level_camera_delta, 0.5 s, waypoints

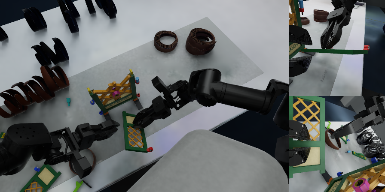R -39 741 172, -79 46 -40, -15 48 86, 16. L -116 705 150, 71 60 37, -39 77 -50, 25. Camera 872, 0 93 38, 100 0 0

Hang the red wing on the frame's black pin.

R499500500500500500484 L531526515500500500499
